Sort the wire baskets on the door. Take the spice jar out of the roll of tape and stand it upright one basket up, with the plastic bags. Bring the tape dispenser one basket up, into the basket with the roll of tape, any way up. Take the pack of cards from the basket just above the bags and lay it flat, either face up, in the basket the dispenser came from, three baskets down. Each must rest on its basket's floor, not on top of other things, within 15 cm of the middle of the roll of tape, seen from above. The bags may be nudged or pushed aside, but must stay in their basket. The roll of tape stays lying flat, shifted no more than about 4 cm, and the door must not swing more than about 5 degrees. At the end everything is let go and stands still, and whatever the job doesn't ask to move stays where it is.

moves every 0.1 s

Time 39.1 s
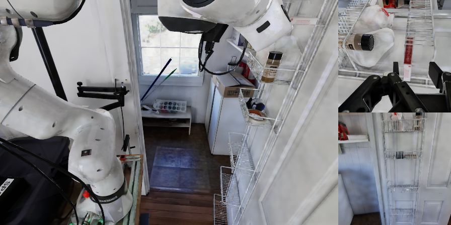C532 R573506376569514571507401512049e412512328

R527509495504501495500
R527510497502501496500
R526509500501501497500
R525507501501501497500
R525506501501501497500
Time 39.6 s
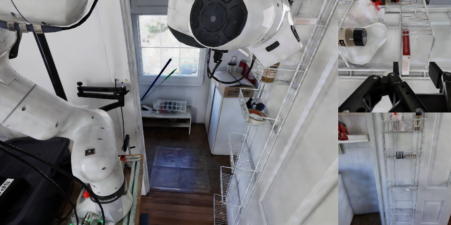C532 R578507373569503572502400503049e416511324

R525505501501501497500
R525505502500501497500
R525505502500500497500
R522505503
R519505505
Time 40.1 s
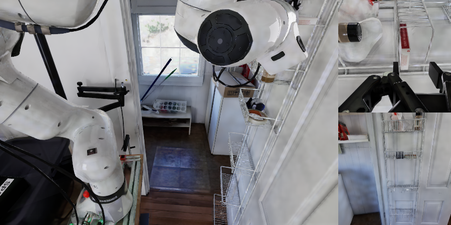C532 R581507372569497572499400497049e419510323

R516504506497500500500
R514504506496500500500
R514504506496500500500
R514505506496500500500
R513505506496500500500
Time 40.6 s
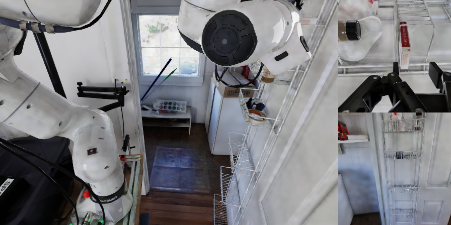C532 R583507372569497572499400498049e421509323

R510504505497500500500
R506503503
R501501502
R498499500
R496498499
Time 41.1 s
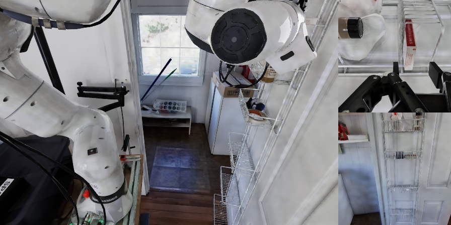C532 R586508374569499572499400500049e424508324

R496499498
R496500498
R496500498
R496501498
R497502499
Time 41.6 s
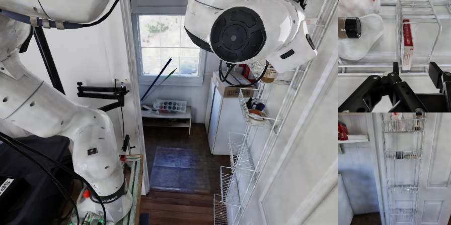C532 R586507374569499572498400500049e424508324

R498503499
R498504499
R498504499
R498503500
hold
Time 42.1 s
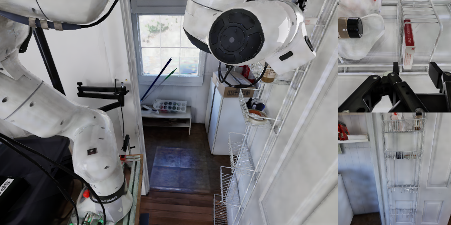C532 R585508373570499572498400500049e423508324

hold
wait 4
R508500507
R516499514
R524499523
R533498528
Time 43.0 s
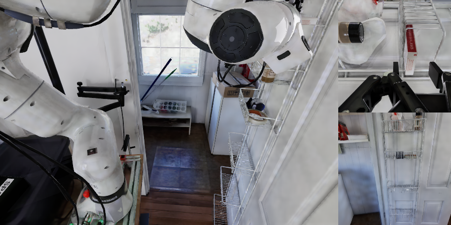C532 R586509377569500573499400500049e425508325

R538496528
R540496527
R534495520
R527494513500503499500
R519494507501503499500
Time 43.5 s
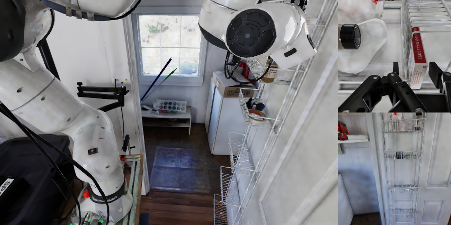C532 R593510384568501573500400501049e433505329

R514493504501503498500
R511493503501502498460
R510493503501502498460
R510494503501502499460
R509496503501502499465
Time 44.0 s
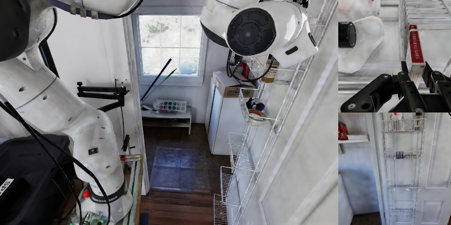C532 R595508385569499572499400500022e434505329

R507498502500501500474
R505499500500500500484
R502498499500500500487
R500498497501500499487
R500498497500500499487
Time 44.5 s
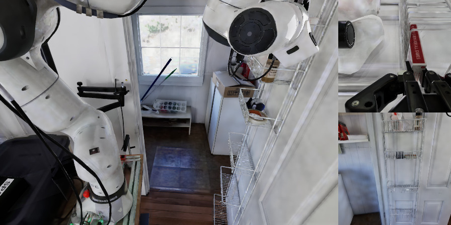C532 R596508386570500572499400500014e436504329

R500498497
R500498497
R500498497
R500498497
R491493495
R483487492
R479487478
R476491466
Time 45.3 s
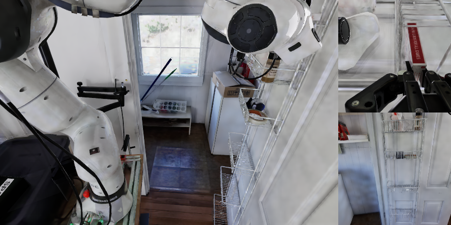C532 R595505383571498571497400500014e434505328

R477497467
R475504463500498503490
R474508461500497503490
R473509459500497503490
R475510471501497503490
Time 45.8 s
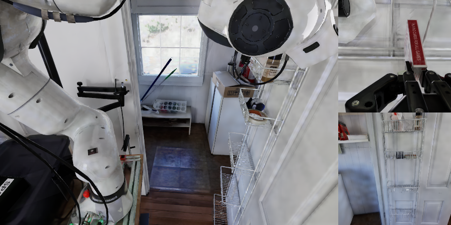C532 R592503366572497569495400501014e429506325

R475520479501496503490
R475532487500495504490
R477546495499495504490
R478554500499495503490
R478557504499496502490
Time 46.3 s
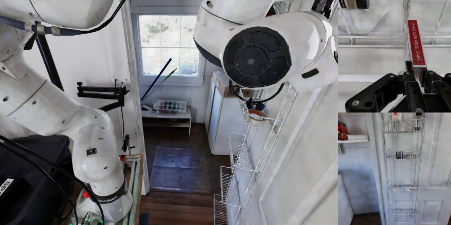C532 R590512359572499569498400500014e426508323

R480544506500496501490
R481542507501496500490
R482542507501496499490
R484547507501496499490
R485540507501496499490
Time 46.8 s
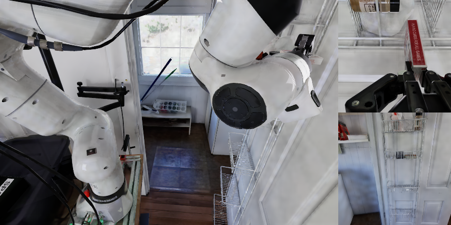C532 R588528358572500570499400501014e426508322

R488541508501496500490
R489543508501496500490
R490547509502496500490
R491540509502496500490
R491541509502497500490
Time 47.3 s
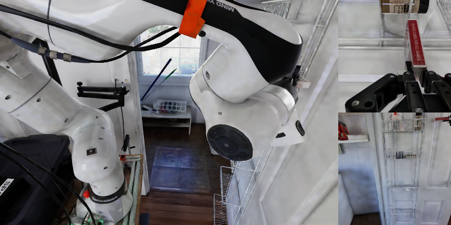C532 R588545358571500570499400502014e430507323

R491542509502497500490
R491547510502496499490
R491539510502496499490
R491541509502496500490
R492542509502497500490
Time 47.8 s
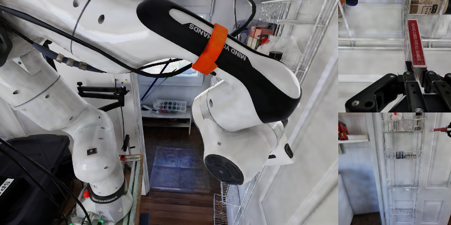C532 R588559358571501571499400502014e436505324

R492545510502497500490
R492538510502497500490
R492540510502496500490
R492541510503496500490
R492546509503497500490
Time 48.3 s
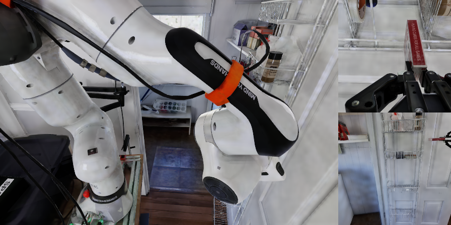C532 R588575358570501571499400503014e448504327

R492539509503497500490
R492541509503497500490
R492541509503497500490
R492545509503497500490
R492538509503497500490
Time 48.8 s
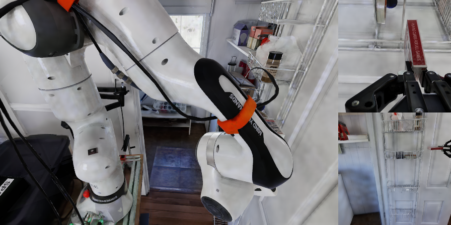C532 R588589358570501572498400503014e460504331

R492540509503497500490
R493542509503497500490
R494545508504497500490
R494538507504498501490
R496540506503498501490
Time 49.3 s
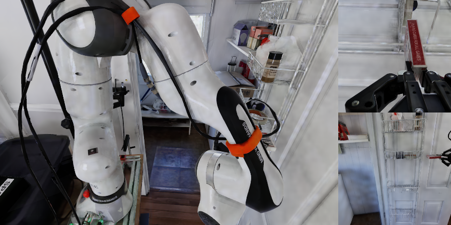C532 R588606360569501573498400503014e478508338

R496541505503498501490
R496544505504497500490
R496536505504497501490
R496539505504497501490
R497541506504498501490
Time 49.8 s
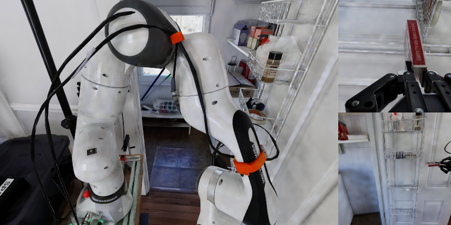C532 R588621359568502573498400505014e493516344

R496544506505498501490
R495536506505498501490
R495538506505498501490
R496539505506498500490
R496542505506498500490
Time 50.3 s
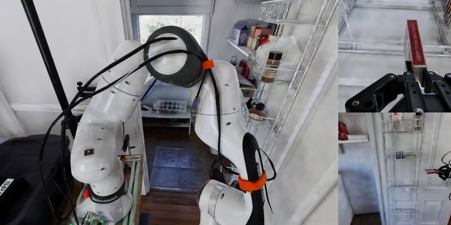C532 R589637360567503574498400505014e506527347

R496534505506498500490
R496536505506498501490
R497537506506499501490
R497540506506499500490
R496532506507499500490
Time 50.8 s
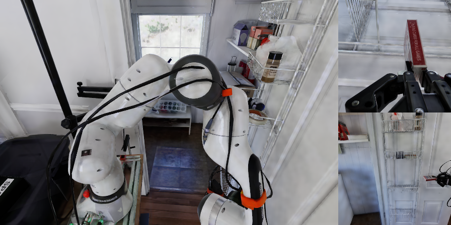C532 R589653360567503575498400506014e517540347

R498533506507499500490
R501534507507499501490
R503533508507500500490
R503530508507500500490
R502525508507500500490
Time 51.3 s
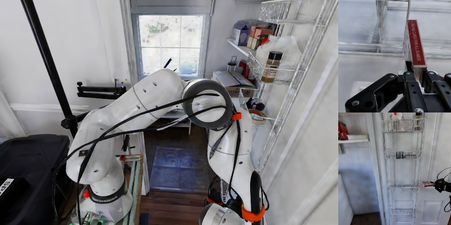C532 R591666361566503575498400506014e523552346

R501519507507500500490
R500513506507500500490
R499508505507500500490
R499504505507501500490
R498502505507501500490
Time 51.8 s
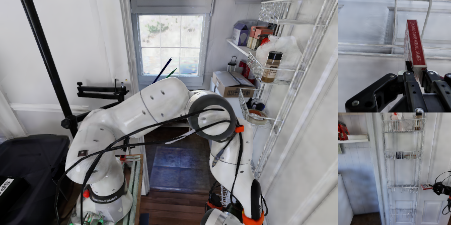C532 R593675362565503576498400506014e526561346

R498501505507501501490
R497500505507501501490
R497501505507501501490
R497498504507501501490
R496496504507501501490
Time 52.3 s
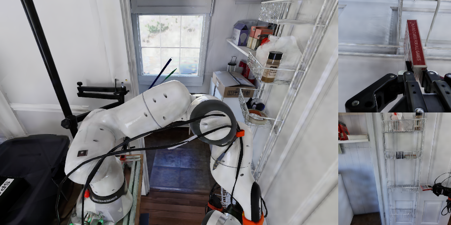C532 R594678363565503576498400506014e527564345

R495494503507501501490
R495492503507501501490
R495491503507501501490
R495492503506501501490
R495494502504501501490
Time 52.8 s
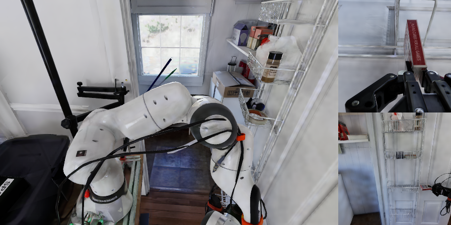C532 R594678363566500575497400502014e528565344

R495495501503500502490
R495496501
R496497501
R497497501
R499497501
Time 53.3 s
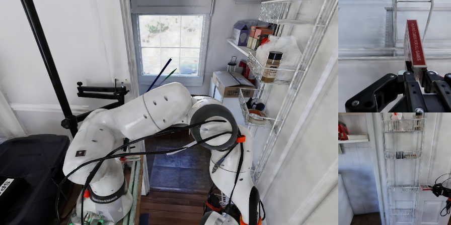C532 R592677364566499575499400499014e528565343

R500497501
R500497500
hold
hold
R500502499
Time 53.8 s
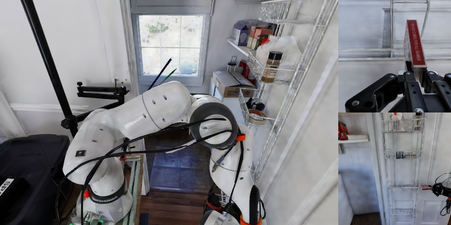C532 R592676364566498575499400499014e527564343

R500503499
R500503499
R501503499
R501502499
R501502500
R501502501
hold
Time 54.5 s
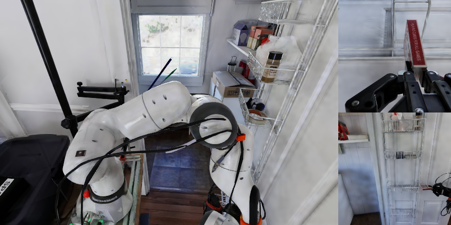C532 R592676363566499575499400500014e527564343

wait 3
R504501514500502499490
R506502527500504499490
R510503541499506499490
R512503548499508499490
R509502540498507499490
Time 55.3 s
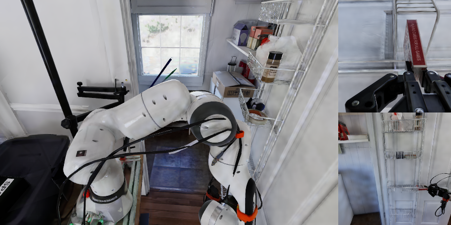C532 R595678375568499573500400499014e527563346

R507501536498507499490
R506502532498508499490
R505506521498508499490
R503511513498506499490
R501510504498505498490
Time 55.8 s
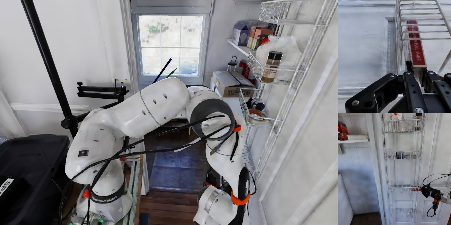C532 R597679386571500570500400499014e526562351

R501509498499504498490
R501508496499504498490
R501508496499504498490
R502507496499504498527
R502507496499504498527
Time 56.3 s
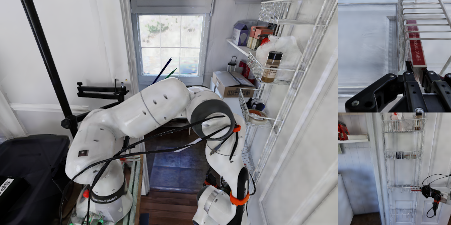C532 R597680386572500569500400500019e526563351

R501506498499503498526
R500504499500501499517
R500502500500500499508
hold
R502498500
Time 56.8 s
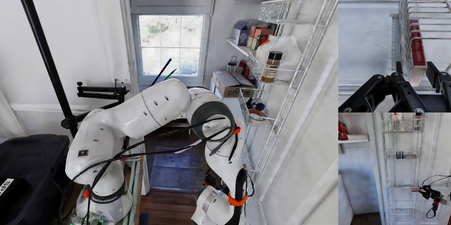C532 R597681386573500568499400501041e527564351

R501498500
hold
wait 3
R497500489
R494500479
R491500473
